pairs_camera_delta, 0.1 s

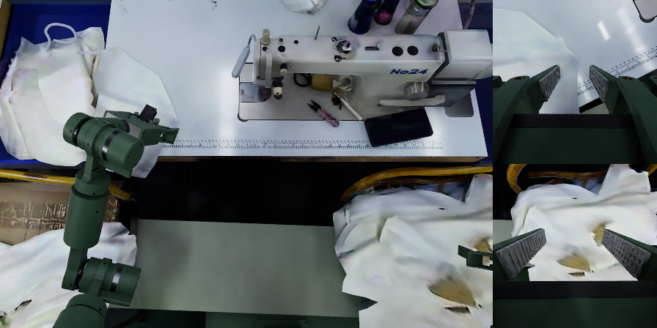R 565 210 844, 0 -1 100, 100 2 0, 85. L -212 -96 909, 19 -11 98, 89 43 -12, 50. Camera 1182, 0 -27 -96

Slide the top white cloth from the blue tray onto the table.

L: position x=+1 y=+0 z=+2 rotation rx=+0.0 ry=+0.1 rz=+0.4 grip=+1
